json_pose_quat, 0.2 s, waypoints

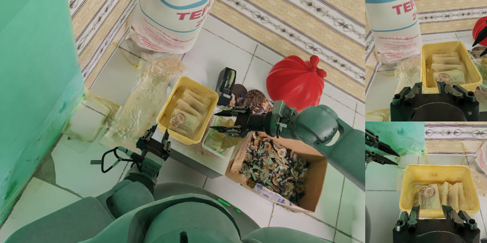R 385 180 268, -10 62 -78, 99 17 0, 45. L 266 308 263, 81 13 -57, 11 -99 -6, 30. Camera -8 312 1034, 39 -6 -92, 50 -83 26
{"right": {"position": [0.385, 0.180, 0.268], "rotation": [0.256, -0.608, -0.719, -0.216], "gripper": 0.045}, "left": {"position": [0.266, 0.308, 0.263], "rotation": [0.053, -0.886, -0.035, -0.458], "gripper": 0.030}}

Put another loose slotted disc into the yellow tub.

{"right": {"position": [0.386, 0.175, 0.270], "rotation": [0.255, -0.608, -0.720, -0.217], "gripper": 0.046}, "left": {"gripper": 0.031}}
